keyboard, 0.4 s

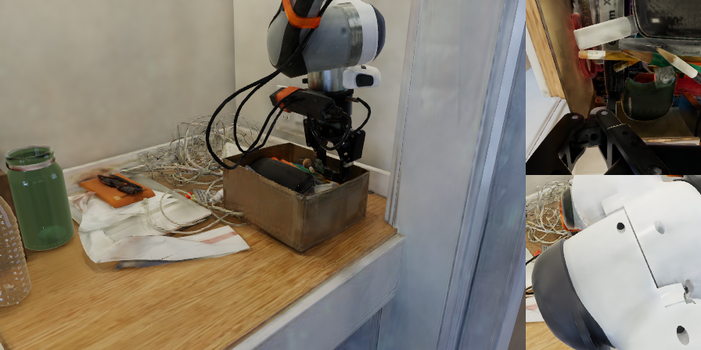R 141 329 814, 7 100 5, -61 0 79, 62. Camera 424, 0 39 92, 100 0 0

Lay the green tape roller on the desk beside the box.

-
